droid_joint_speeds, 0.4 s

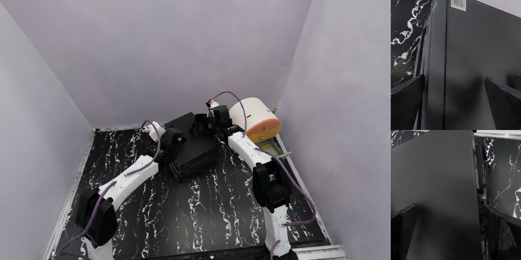R joints 16 122 103 -10 -20 19, 554 -72 182, 70 55 -45, 37 -83 -43, 86. L joints -35 114 97 -23 -40 -59, 481 64 186, 86 19 -48, 42 -79 44, 85. Camera -48 -33 873, 65 -2 -76, -7 -100 -3

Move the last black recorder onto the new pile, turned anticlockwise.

[-0.03, 0.00, 0.00, 0.03, -0.04, 0.06, 0.05, 0.01, -0.07, -0.11, 0.10, 0.04, -0.01, 0.05]
